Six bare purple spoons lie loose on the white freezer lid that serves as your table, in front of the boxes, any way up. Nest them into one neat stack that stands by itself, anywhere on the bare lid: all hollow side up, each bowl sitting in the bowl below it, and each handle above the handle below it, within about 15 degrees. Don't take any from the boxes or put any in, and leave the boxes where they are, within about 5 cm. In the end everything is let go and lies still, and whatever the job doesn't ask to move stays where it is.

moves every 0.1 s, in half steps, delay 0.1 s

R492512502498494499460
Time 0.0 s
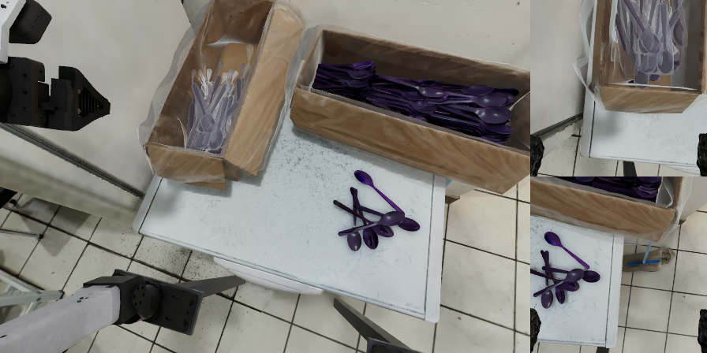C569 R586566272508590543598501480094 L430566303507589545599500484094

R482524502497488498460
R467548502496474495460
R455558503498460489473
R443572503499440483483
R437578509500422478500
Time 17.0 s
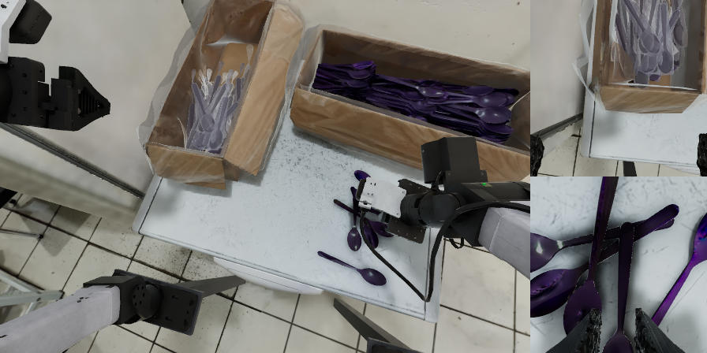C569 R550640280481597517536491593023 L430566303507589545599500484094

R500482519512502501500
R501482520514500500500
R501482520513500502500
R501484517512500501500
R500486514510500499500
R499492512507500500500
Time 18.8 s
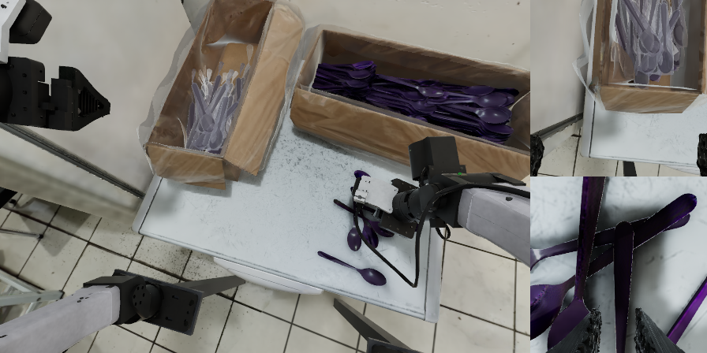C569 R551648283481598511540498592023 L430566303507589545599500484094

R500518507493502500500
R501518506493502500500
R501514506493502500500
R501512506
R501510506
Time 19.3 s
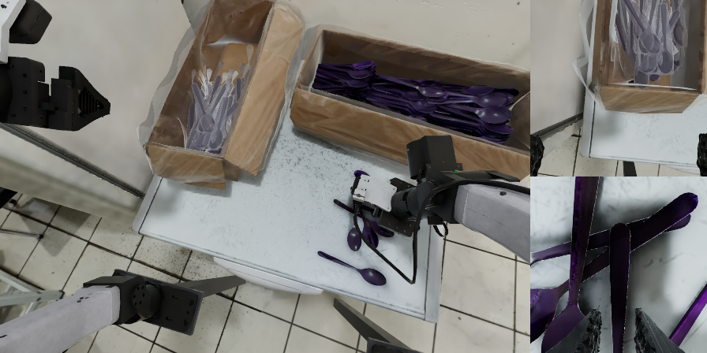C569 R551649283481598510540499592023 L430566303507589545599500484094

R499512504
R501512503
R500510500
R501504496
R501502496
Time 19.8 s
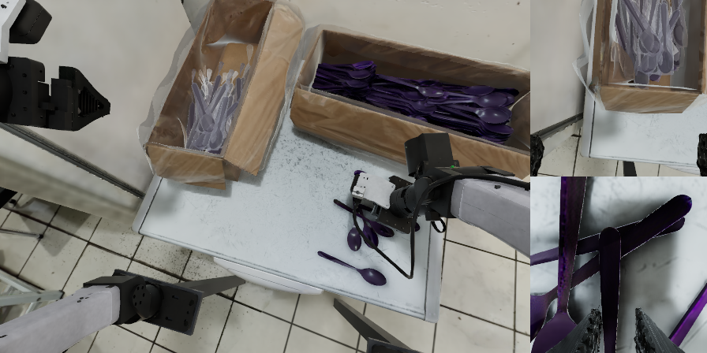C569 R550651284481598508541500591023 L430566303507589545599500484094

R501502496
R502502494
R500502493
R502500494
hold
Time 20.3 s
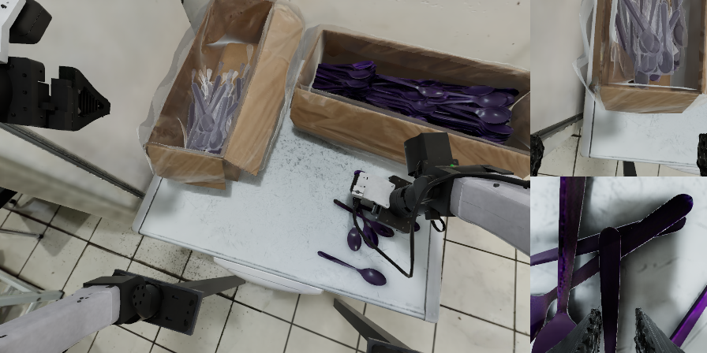C569 R550651284481598508541501591023 L430566303507589545599500484094

hold
hold
hold
hold
R500500500503500499478
R500500500503500499478
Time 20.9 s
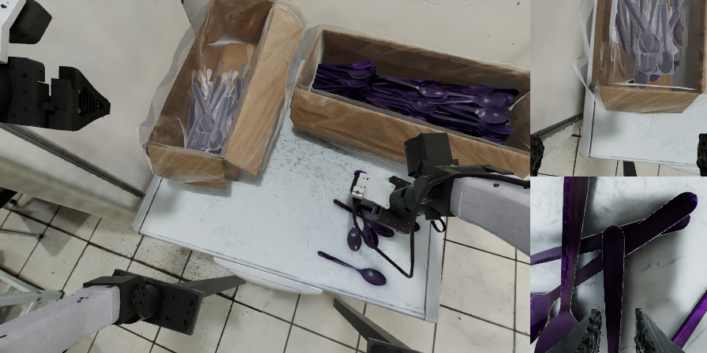C569 R550651283481598507541502591015 L430566303507589545599500484094

R500500500502500501493
R500500500503500499494
R500500500503500499494
R500490500504500501494
R500482500507500500494
R499462497507500500494
R498444499507500500494
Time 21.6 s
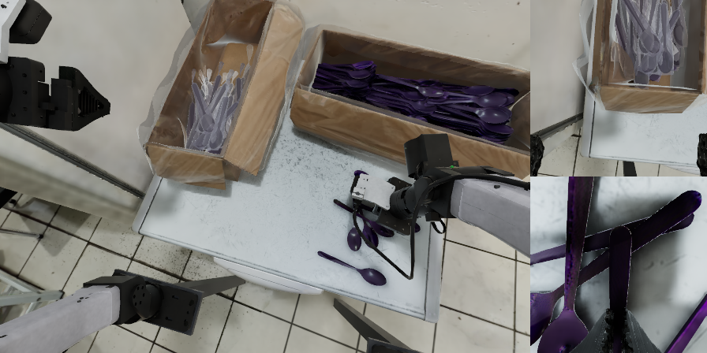C569 R550650283481598507541501591008 L430566303507589545599500484094

R493430481507504497494
R488424456503508495494
R479450424504514491494
R471480395502520487494
R470514396500524486494
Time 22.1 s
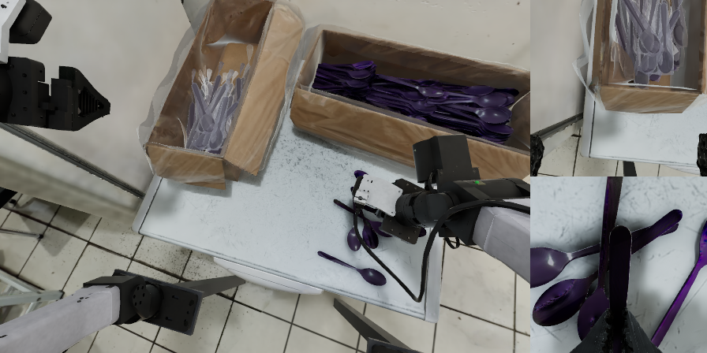C569 R547639277481597515543495590008 L430566303507589545599500484094

R474526423503526488494
R482522466508524488494
R484516492513520492494
R492502516516516494494
R498496521515512496494
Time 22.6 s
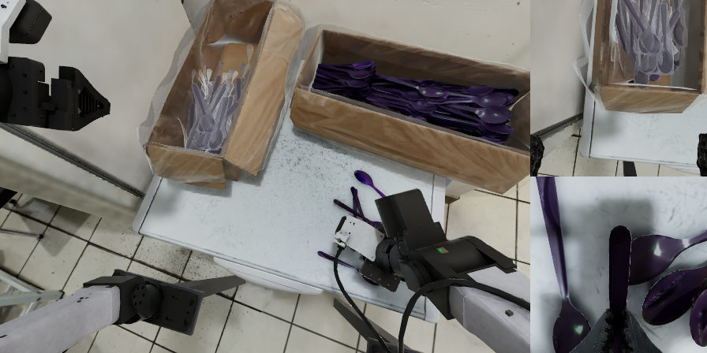C569 R541645259487599510550498586008 L430566303507589545599500484094

R503492524515508496494
R503490521512504496494
R503492517512502496494
R503492517511502495494
R503494514509502497494
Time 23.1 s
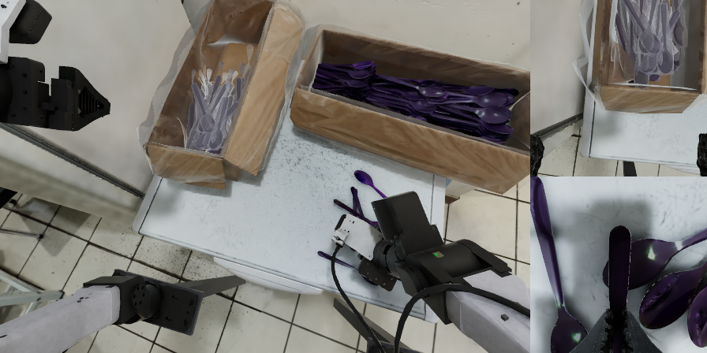C569 R540644261488598514554495584008 L430566303507589545599500484094

R503496509507502497494
R501498506
hold
hold
hold
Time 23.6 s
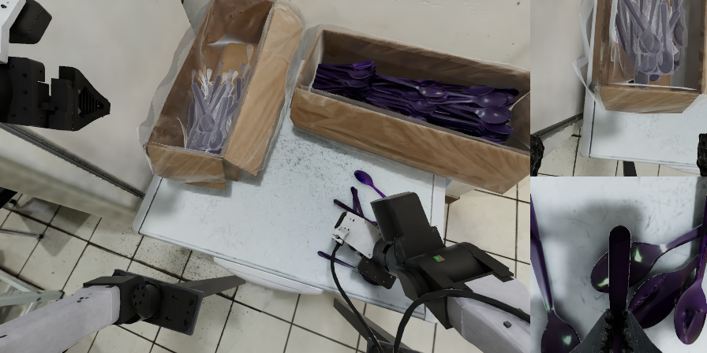C569 R541644262490598518555491583008 L430566303507589545599500484094

hold
R483500489500492500494
R466500480502486501494
R447502467502478501494
R439502465504476501494
R447510472501482498494
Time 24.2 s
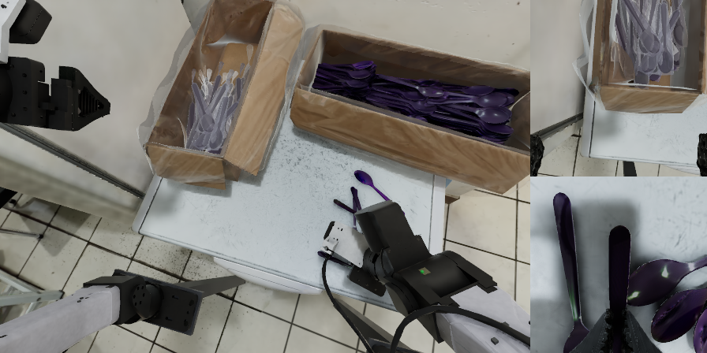C569 R533644257488598517544490589008 L430566303507589545599500484094

R458516480498490496494
R481518492494500494494
R494522498490502493494
R501518506492504494494
R498514511493502496494
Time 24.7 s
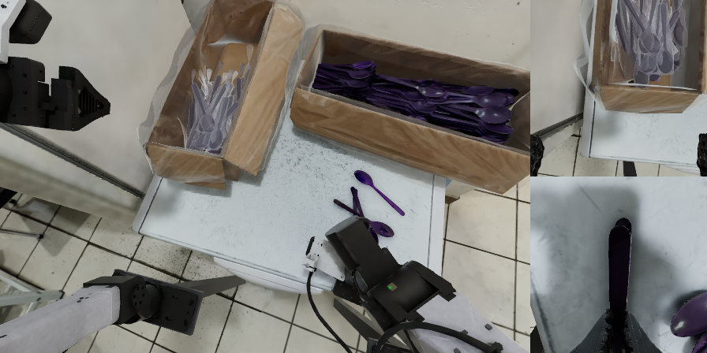C569 R529648253490599512539492592008 L430566303507589545599500484094

R496508514
R495506516497502498494
R495506516
R495504516497502498494
R496502514
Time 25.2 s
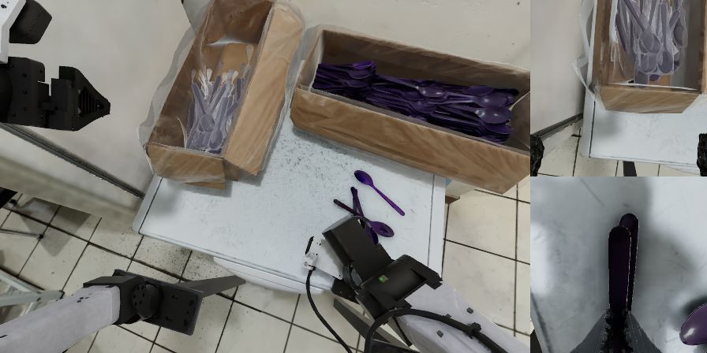C569 R529650253492599510539494592008 L430566303507589545599500484094

R496500514
R497500512
R498500511
R498500511
R497500508
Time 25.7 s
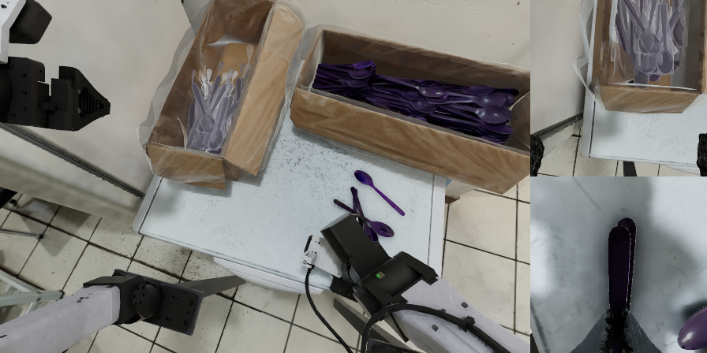C569 R528650254492599510539494592008 L430566303507589545599500484094

hold
hold
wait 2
R503504499
R503508499
R503506499
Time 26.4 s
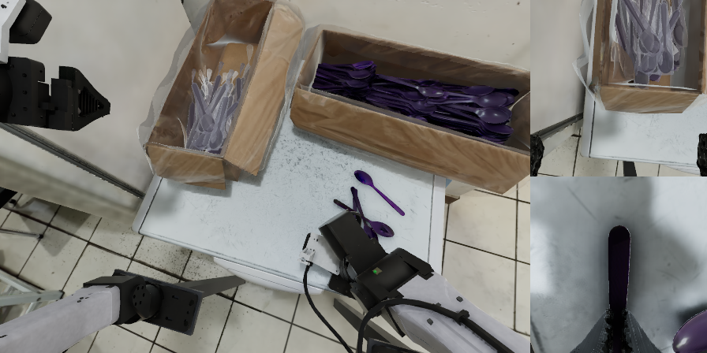C569 R528650254492599510539494592008 L430566303507589545599500484094

R503506499
R503504499
hold
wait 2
R504502498
R504504498
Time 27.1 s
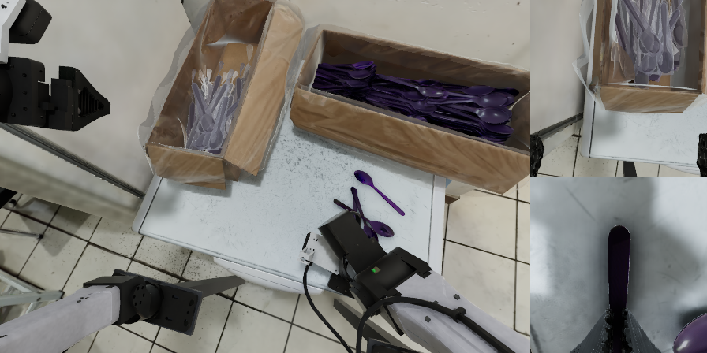C569 R528650255492599510539494592008 L430566303507589545599500484094

R505504496
R503504495
R504504493
R504502493
R503502495
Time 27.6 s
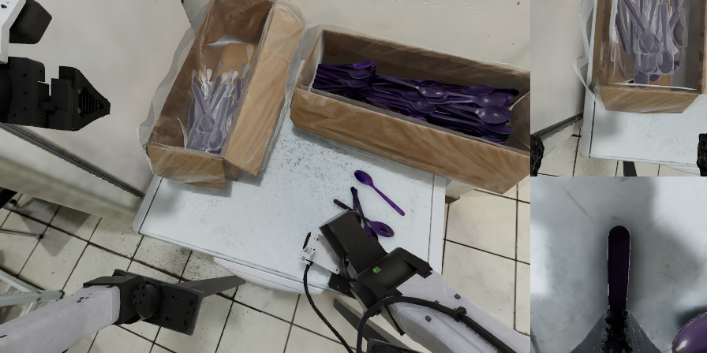C569 R528651254492599510539494592008 L430566303507589545599500484094

hold
hold
hold
R500500500500500500521
R500500500500500500521
R500500500500500500515
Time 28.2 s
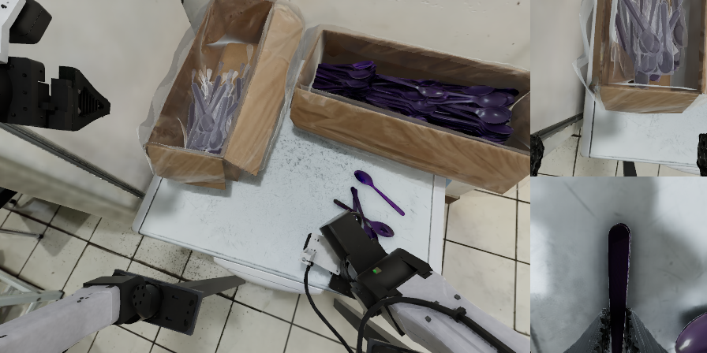C569 R528651254492599510539494592019 L430566303507589545599500484094

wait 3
R500496500
R500494500
R500488500
R499482502
R498472503
R498462503
R499448516501502498500
R499436531502504497500
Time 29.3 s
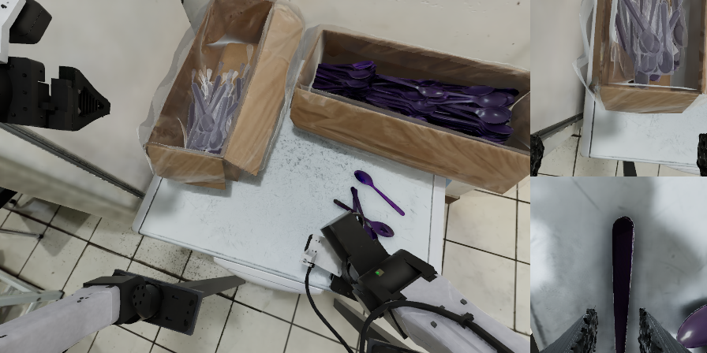C569 R529649254493599509539495592027 L430566303507589545599500484094

R507432558500510493500
R518432574496514488500
R527442593492518483500
R534458597487518477500
R536476584484516477500
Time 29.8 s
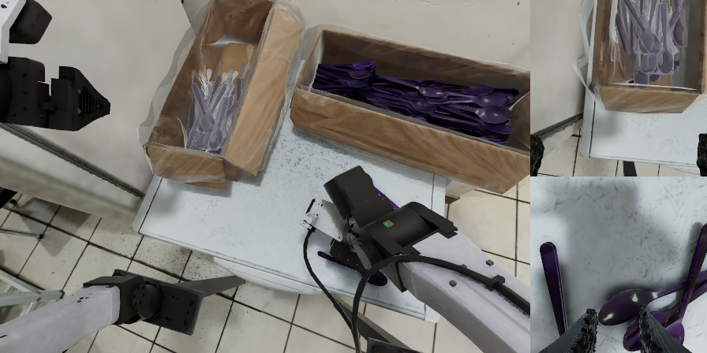C569 R530638270497599511549491587027 L430566303507589545599500484094

R535484571484512480500
R528498545487508484500
R522508529489504488500
R513508509491500492500
R507500500493498493500
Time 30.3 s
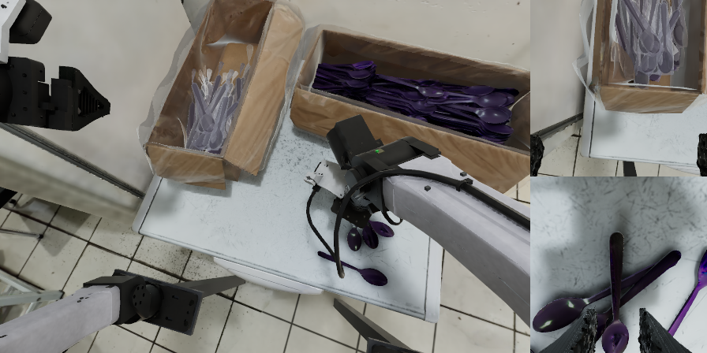C569 R535638284507600505555492583027 L430566303507589545599500484094

R503492499496498495500
R501490503
R499492502
R499492502
R500494500
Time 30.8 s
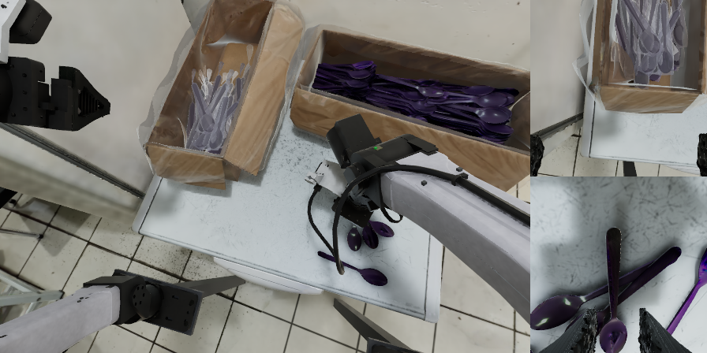C569 R536638284508600505555491583027 L430566303507589545599500484094

hold
hold
hold
hold
hold
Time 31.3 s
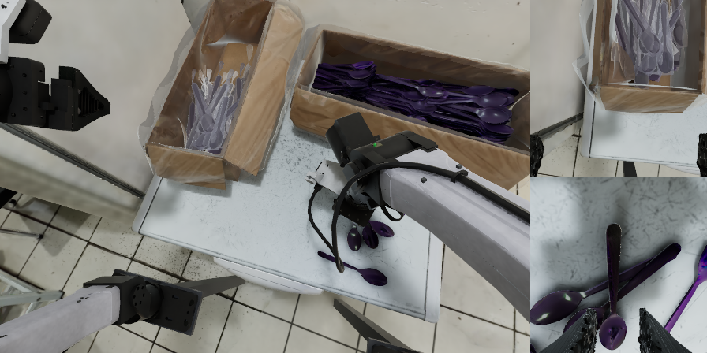C569 R536637284509599503555492583027 L430566303507589545599500484094

hold
R509520497494502498500
R518540491486504496500
R518558488482502495500
R517564492482502495500
R510546499488500497500
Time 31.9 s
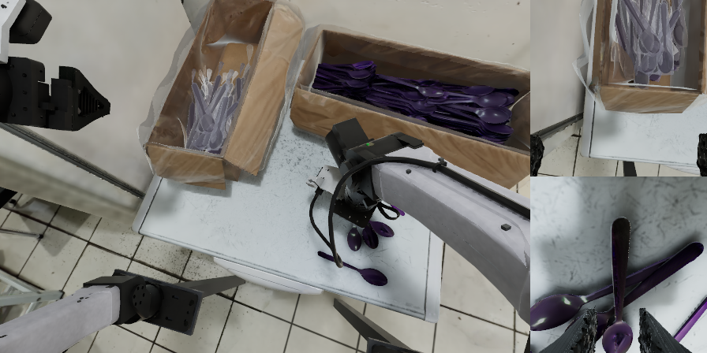C569 R538644282512599495555497583027 L430566303507589545599500484094

R503528507
R501514510499500502500
R499510509
R499512509
R501510506500502500500
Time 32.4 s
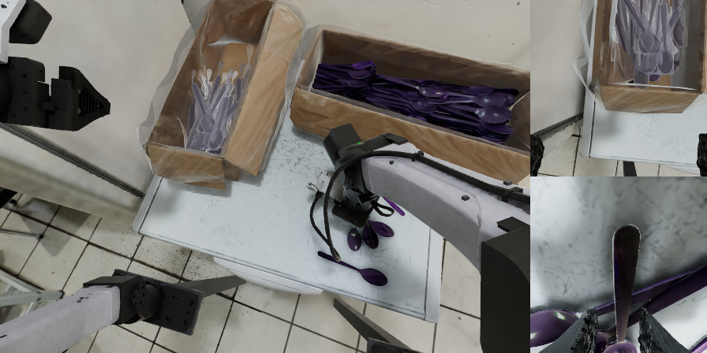C569 R539649281514598489554501584027 L430566303507589545599500484094

R501508506
R500506507
R501504506
R501504506
R502504504
R502504504
R501502503
hold
